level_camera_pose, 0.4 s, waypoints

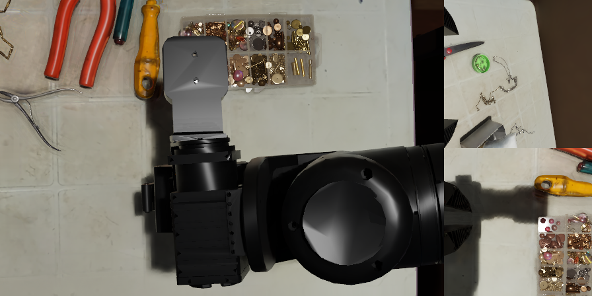R 35 681 -44, 1 100 0, 100 -1 7, 15. L -341 572 161, 21 58 79, 96 2 -27, 94. Camera 727, 9 100 -1, 100 -9 0
R509670239501600500600499507015 L415643290521558579596502473094

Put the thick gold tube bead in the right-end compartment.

R502672232500600500600500508016
